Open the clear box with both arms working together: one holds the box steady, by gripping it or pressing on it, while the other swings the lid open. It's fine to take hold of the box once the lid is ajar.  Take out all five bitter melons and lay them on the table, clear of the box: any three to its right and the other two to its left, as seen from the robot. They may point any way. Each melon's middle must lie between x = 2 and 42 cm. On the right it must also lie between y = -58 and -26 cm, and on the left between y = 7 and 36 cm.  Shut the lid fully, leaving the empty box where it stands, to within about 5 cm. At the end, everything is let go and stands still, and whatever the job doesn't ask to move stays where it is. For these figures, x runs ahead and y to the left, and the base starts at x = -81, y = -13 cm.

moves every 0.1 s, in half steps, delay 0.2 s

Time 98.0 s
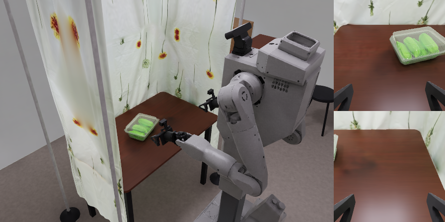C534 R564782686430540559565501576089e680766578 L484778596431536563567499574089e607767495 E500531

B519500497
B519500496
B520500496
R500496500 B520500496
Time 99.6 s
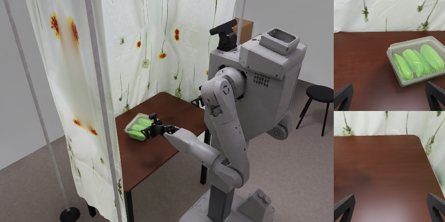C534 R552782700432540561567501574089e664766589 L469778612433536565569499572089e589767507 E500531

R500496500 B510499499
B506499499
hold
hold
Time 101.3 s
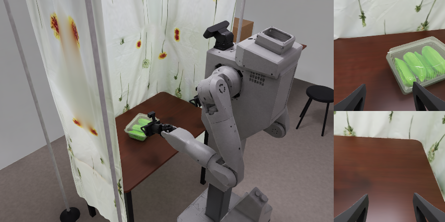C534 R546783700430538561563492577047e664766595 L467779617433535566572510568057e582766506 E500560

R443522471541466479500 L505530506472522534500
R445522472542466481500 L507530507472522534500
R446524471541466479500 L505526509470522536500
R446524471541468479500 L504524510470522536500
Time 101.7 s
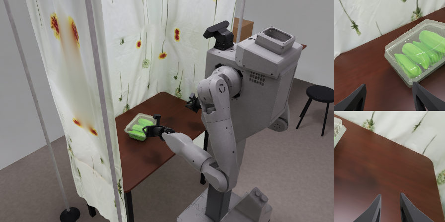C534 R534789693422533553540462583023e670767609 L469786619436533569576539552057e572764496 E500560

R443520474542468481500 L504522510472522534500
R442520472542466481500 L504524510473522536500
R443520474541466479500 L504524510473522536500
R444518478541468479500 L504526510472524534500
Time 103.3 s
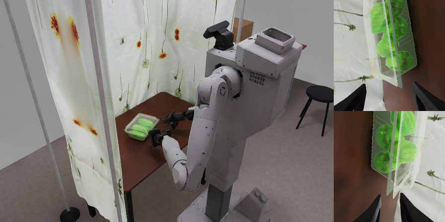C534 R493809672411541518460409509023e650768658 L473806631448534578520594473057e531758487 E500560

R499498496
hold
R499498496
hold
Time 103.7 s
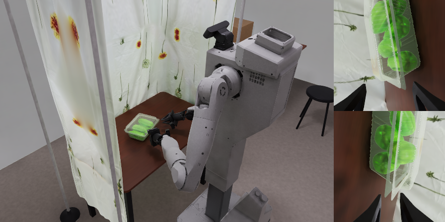C534 R493809672411541518460409508023e649768658 L472805631448533578519594472057e529758488 E500560

hold
L501496499
L500496500
L500496500
L501494501
R500496500 L500496500
R501496501 L500496500
L500496500
R500496500 L500496500
L500494500
R501496501 L500496500
R501496501
R500496500
R500496500 L500496500
R500496500 L500496500
R500496500 L500496500
R500496500 L500496500
R500496500 L500496500
R496498501 L487494512500498497500
R493500501 L475492526
R490500501 L472492531
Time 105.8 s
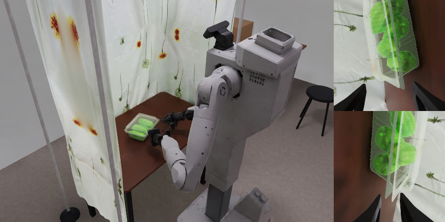C534 R493809671411541517459409508023e649768658 L472806631448534578519594472057e529758488 E500560

R489500500 L476488533
R487500501500500500500 L483494529
R486498502 L489498526
R486498499 L489496526
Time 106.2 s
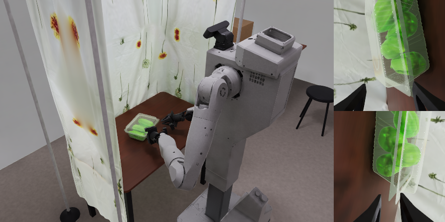C534 R492811671411542517459409508023e648769658 L467805636447534578519594472057e527760492 E500560

R486498499 L486494526
R487500501 L486480518
R487500501500502500500 L491468511503498497500
R480502502 L493460507504498496500
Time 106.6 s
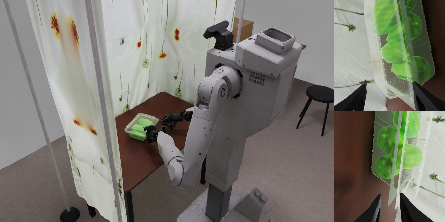C534 R490812671411542517459409508023e645769657 L465806639448534578520594472057e526762496 E500560

R473504503 L491460505505498493500
R467506506 L490464504506498492500
R466504507 L489464502506498492500
R479500503 L493476501
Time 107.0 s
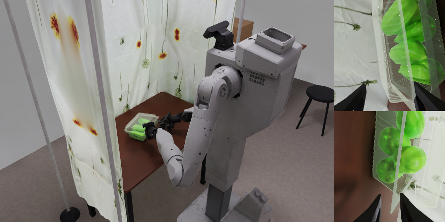C534 R487814672411543518458410509023e642770657 L463800641448534578524594474057e525762496 E500560

R490494498 L499488501
R497494497 L500496500
R499496499 L503496500
R499496499
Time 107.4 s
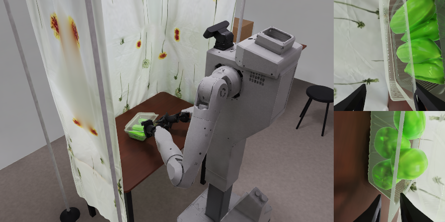C534 R483815673411542518459409509023e638771656 L462796641448534578526594477057e525762496 E500560

R500496500 L500496500
R500496500 L500496500
L500496500
R499496499 L500496500
R499496499 L500496500
R500496500 L500496500
R501496501 L500496500
R500496500 L500496500
R500496500 L500496500
R499496501 L500496500
R500496500 L500496500
R500496500 L500496500
L500496500
R500496500 L500496500
R500496500 L500496500
R500496500 L500496500
L500496500
hold
L500496500
hold
R500496500500500500482 L500496500
R500496500500500500482 L500496500
R500496500500500500492 L500496500
L500496500
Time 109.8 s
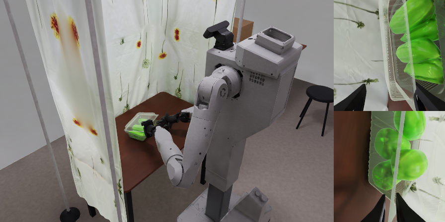C534 R483814672411541518459409509010e638771656 L462796641448534578526594477057e525762496 E500560

hold
hold
L486472505510506488500
L471448507520510474500
L453438508522508471500
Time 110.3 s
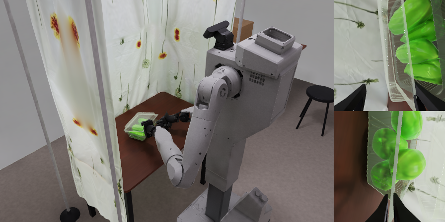C534 R482814672411541518460409508007e638771656 L462796641450534579528593477057e524762496 E500560

L449444512521508473500
L454460518520510468500
L450470516518510467500
L444474519517506468500
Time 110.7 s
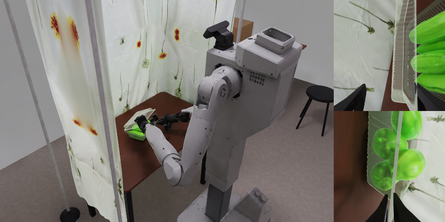C534 R482814672411541518460409508007e638771656 L455786643463531588547588488057e521761497 E500560

L444474522516504467500
L448480526517504465500
L449482528519504464500
L449490528516502464500
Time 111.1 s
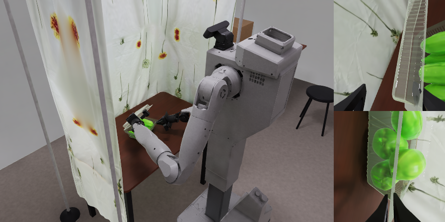C534 R482814673411541518460409508007e638771656 L445782646476529593567574494057e516762503 E500560

L452490531516502464500
L455494531516500464500
L455498531516500464500
L458502531514498462500
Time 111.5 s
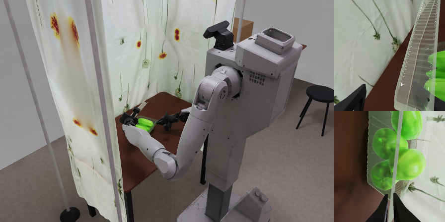C534 R482814673411541518460409508007e638771656 L436782651485524596584555499057e512764513 E500560

L458504531513498461500
L462506530510494461500
L463510528507492461500
L472512529507492461500
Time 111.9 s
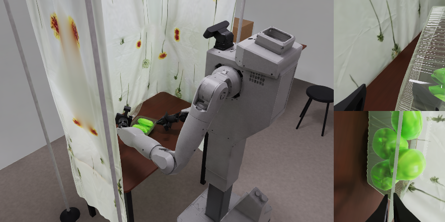C534 R482814673411541518460409508007e638771656 L428783655490518598595530504057e510766524 E500560

L476514527507494461500
L482514525507494461500
L482516522507494461500
L485516522506494459500
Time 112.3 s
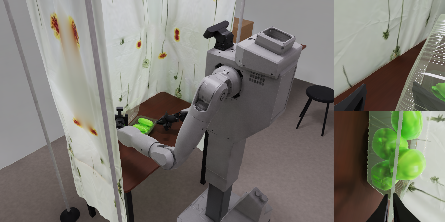C534 R482814673411541518460409508007e638771656 L422786659490516598600503509057e509767534 E500560

L485518522506494459500
L488516522506494459500
L486518521506494459500
L486522521506494459500
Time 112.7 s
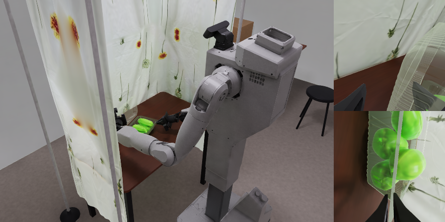C534 R482814673411541518460409508007e638771656 L419790662490515598596475513057e509767542 E500560

L485526519505494458500
L487526518503494459500
L485526516500492459500
L488528514499490460500
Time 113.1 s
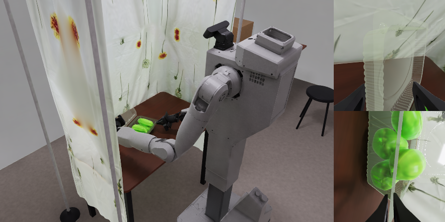C534 R482814673411541518460409508007e638771656 L415796664489515598584449517057e509767550 E500560

L490530512496490460500
L495532513496488460500
R500496500 L497530511495488462500
L502528511497488462500
